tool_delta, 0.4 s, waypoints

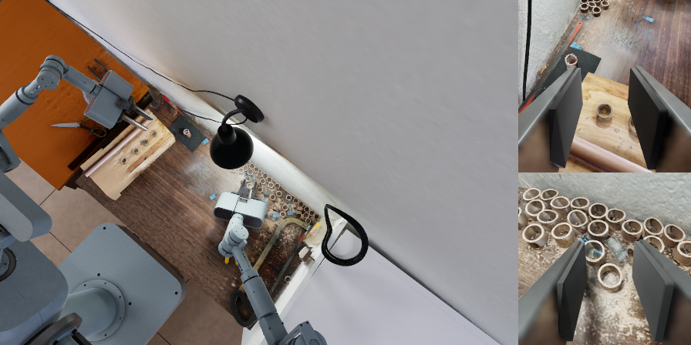R -12 1344 242, 20 67 72, 97 0 -26, 33. L -349 1215 426, 66 69 -31, -35 -9 -93, 32. Camera 1382, 2 98 21, 100 -2 0

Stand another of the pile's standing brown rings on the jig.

R490499508500500500500 L500500500500500500499
